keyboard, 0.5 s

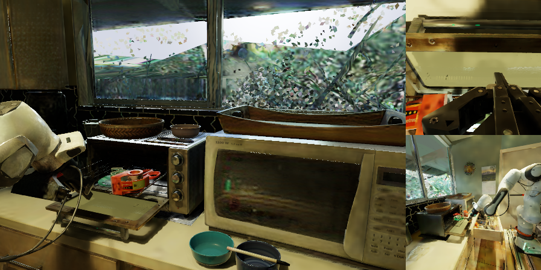R -336 314 767, 22 79 58, -93 -1 37, 0. Camera 447, 0 17 98, 100 0 0

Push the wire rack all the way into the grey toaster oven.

> d8 f5 w21
